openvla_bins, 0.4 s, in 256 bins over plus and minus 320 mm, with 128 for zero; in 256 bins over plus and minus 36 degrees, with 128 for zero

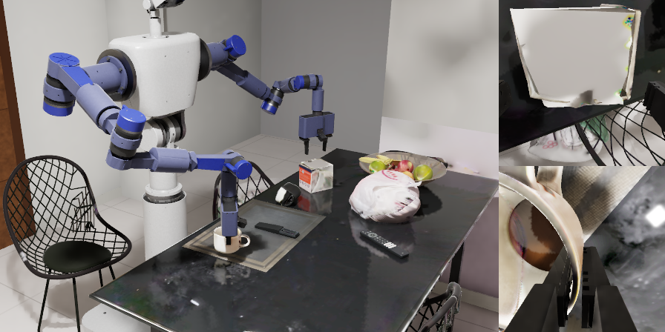R -65 231 1751, -2 89 45, 9 45 -89, 5. L 270 -67 2296, 0 94 34, -87 17 -47, 81. Camera 891, 0 -94 -34

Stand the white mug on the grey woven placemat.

125 115 167 127 127 126 0 128 128 128 128 128 128 255
